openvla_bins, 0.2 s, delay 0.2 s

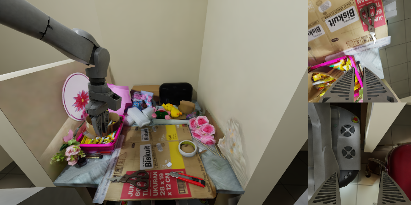R 326 613 379, 3 67 74, 100 -5 0, 119. L -244 138 582, -12 89 43, -31 38 -87, 23. Base. Camera 567, -5 -89 -46

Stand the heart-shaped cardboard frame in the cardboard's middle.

128 128 128 128 128 128 253 112 117 140 129 131 140 50 128 128 128
